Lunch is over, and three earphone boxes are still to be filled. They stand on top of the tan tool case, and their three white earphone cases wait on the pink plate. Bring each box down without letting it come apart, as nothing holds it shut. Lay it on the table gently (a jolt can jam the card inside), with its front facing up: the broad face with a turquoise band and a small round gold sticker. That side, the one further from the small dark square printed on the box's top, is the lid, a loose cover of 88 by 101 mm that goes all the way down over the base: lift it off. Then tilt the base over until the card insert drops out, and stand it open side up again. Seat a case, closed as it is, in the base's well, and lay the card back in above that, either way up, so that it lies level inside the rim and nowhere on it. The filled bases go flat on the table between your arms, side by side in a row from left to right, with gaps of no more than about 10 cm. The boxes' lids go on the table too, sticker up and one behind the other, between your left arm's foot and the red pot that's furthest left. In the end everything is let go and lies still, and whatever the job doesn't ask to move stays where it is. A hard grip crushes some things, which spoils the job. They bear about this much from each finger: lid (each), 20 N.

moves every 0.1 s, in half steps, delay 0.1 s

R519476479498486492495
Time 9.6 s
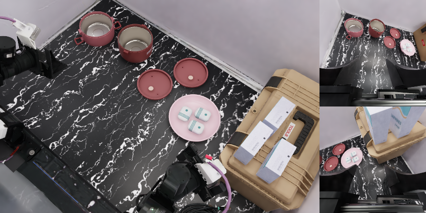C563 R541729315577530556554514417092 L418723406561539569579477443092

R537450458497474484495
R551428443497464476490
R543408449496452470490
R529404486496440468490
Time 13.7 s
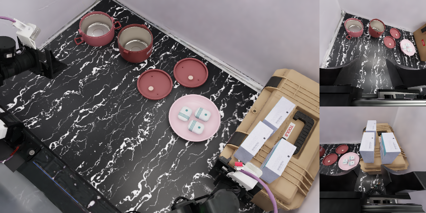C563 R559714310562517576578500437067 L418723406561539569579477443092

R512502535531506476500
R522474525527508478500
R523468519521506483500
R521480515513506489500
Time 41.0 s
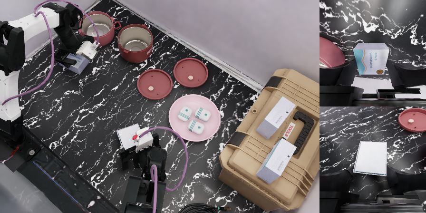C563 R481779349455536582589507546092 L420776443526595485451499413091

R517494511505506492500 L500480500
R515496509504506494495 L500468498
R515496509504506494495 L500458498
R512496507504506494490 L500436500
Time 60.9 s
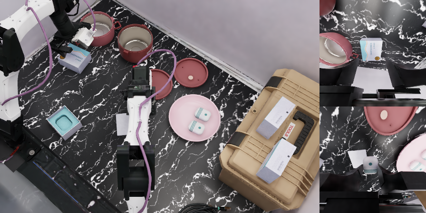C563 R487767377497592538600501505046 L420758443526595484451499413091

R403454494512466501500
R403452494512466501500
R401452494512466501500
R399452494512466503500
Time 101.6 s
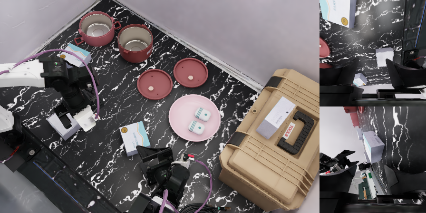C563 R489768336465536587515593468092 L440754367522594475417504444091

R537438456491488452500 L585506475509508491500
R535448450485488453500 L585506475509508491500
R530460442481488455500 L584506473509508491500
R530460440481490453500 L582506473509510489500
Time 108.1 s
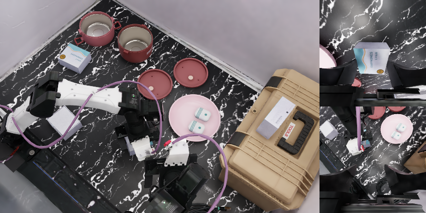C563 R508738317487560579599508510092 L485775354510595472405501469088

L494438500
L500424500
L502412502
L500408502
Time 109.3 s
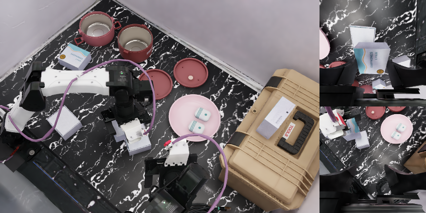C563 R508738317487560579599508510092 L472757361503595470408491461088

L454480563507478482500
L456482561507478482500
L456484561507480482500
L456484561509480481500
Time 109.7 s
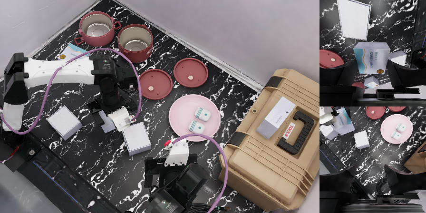C563 R508738317487560579599508510092 L461757371506595471413491451088

L454484563509480481500
L452486563509482483500
L452488563509482483500
L452490563509484485500
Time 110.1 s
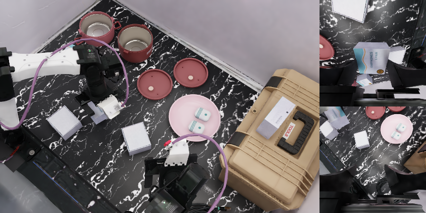C563 R508738317487560579599508510092 L450757380511595472420492440088

R489512523504496504500 L450492563509486485500
R479526545508494505500 L448492563509486485500
R470538564510492507500 L446494564511486487500
R473536576514492507500 L446494562511488487500
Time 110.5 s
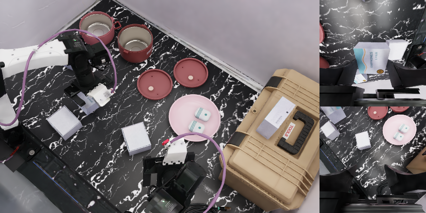C563 R505741320483558579598511514092 L440757389515595474428492431088

R483530581516496505500 L446494562511488487500
R489528585518500505500 L444496564511488489500
R489526587520500503500 L444496564511488489500
R488524589522500503500 L444496562511488491500
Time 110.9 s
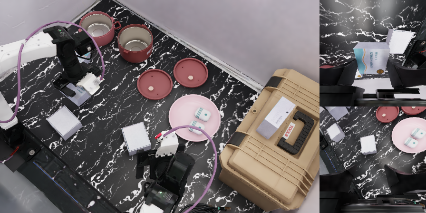C563 R498749329473553580596517521092 L429758399519595476436493424088

R488522589522500503500 L442498560509488491500
R488520591524500502500 L440498560510488493500
R498506570520502499500 L458498541510496493500
R500502566520502499500 L460496533510498495500
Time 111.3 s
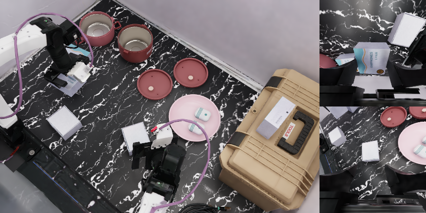C563 R493757340467548582594520526092 L419758409523595479444495417088

R500498562520502497500 L464498526508498496500
R496508560518502499500 L460496531508496498500
R497510542512502499500 L467496524508496498500
R500504538512504499500 L475496518508498498500
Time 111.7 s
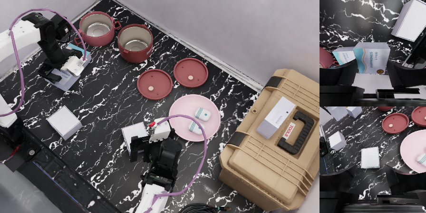C563 R491760347465542583593520529092 L414759414525595481448496415088

R502496536514504497500 L481498515506500498500
R500502536512502497500 L479498517506500500500
R500506530508502498500 L479498515506498500500
R502506528508504498500 L483498515506500500500
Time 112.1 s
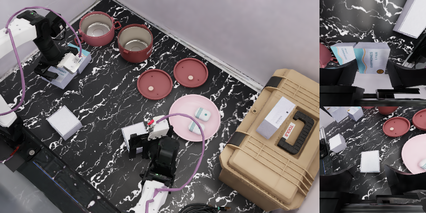C563 R490761351463538585593520531092 L410759416526595482450497413088

R502504526508504498500 L485498515506500500500
R502504526506504498500 L485498515
R503506524506504498500 L485500517506500500500
R505504520504504498500 L491498513
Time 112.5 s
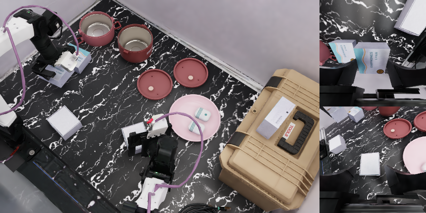C563 R489762353462536585592520533092 L408759417526595483452497412088

R507500518504504498500 L495498510
R507498514504506498500 L501498508
R507496512504504496500 L501498508
R507498512504504496500 L501498508
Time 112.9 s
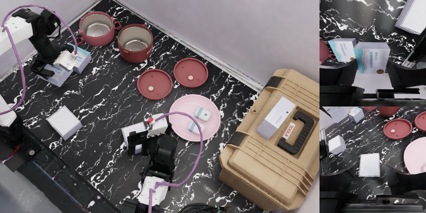C563 R489762354462536585592520533092 L407759418526595483452498412088

R507500510502504496500 L501498508
R507500510 L500498506
R506498506 L500498506
R504496506 L500498506
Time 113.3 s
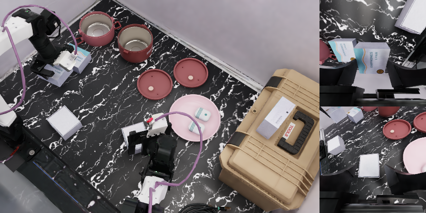C563 R489763355463536586593520532092 L407759418526595483452498413088

R504496506 L500498506
R502494504 L500498506
R500494504 L500498506
R500494504 L500500504
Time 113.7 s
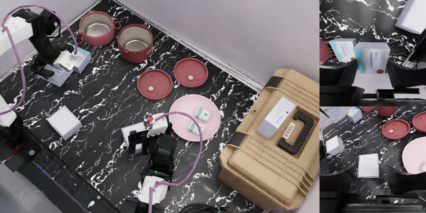C563 R489763355464536586593519531092 L407759418526595484451498413088

R500494504 L498498504
R500494504 L498498502
R500494504
R500494502
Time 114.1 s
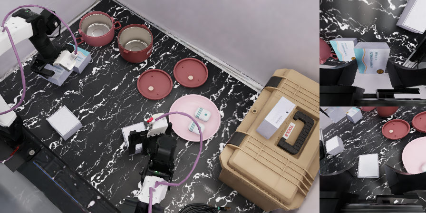C563 R489763355464536586593519531092 L407759419526595485451499413088

hold
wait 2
R500510494 L500508498
R499520490500502500500 L500520498
R495526486 L500530498
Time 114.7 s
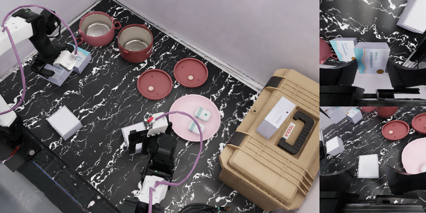C563 R490762356464535587593519531092 L407759419526595485451500413088

R491536483 L500538496
R487544477 L500544496
R485542479 L500550498
R485538479 L500556498
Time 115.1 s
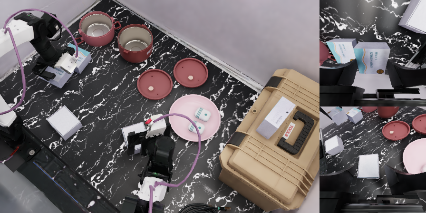C563 R488764355464534587593517532092 L407763419526595485451500413088

R483536481 L500558500
R483538481496504502500 L502558502
R485538481494504504500 L502558502
R485538479494504504500 L500554502
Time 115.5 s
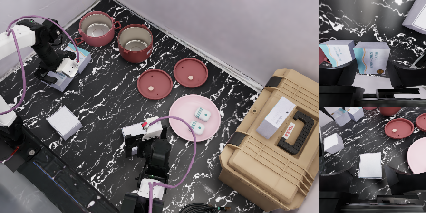C563 R486767354464534587593516533092 L407770419527595486451501413088

R487536479494506504500 L500550500
R487538479496504504500 L500538498
R489542481496504504500 L498528496
R495544482498504496500 L498524492494500502500
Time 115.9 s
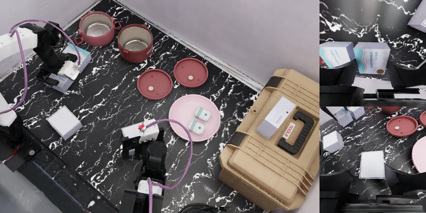C563 R484770354464534587593516532092 L407774420527595487451502413088

R497544482501504486500 L495522490492500502500
R497540484505504478500 L495522488492500504514
R501540484508504471500 L495522488492500504500
R503534484505504478500 L495520490492500502500
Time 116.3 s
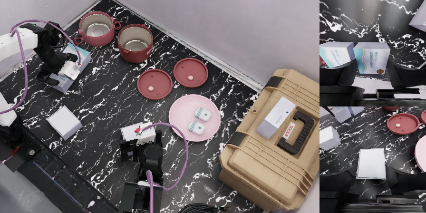C563 R482774353467535588594509532092 L407775420527595487451502413090

R507526484503504486500 L496512492
R507514488501504492500 L498494496
R507512486 L500480498
R505516484496502498495 L500468498
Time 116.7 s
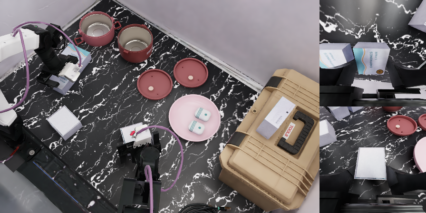C563 R482776353469534589595502532092 L407777419526595485451500413091

R503518482496502498495 L500458498
R501516484496502500490 L500436502
R501512490496502500490 L502420502
R502506496498500500490 L500400500
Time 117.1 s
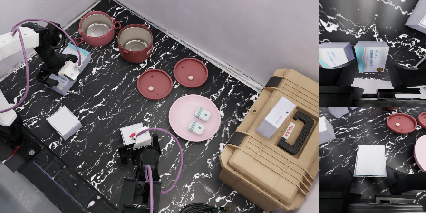C563 R483777352470535589595501532085 L407773419525595484451498413091

R500504496498500500490 L500388496
R500504496498500500495 L497408490
R498486498498500502495 L495436486
R496468500498500502495 L493466480
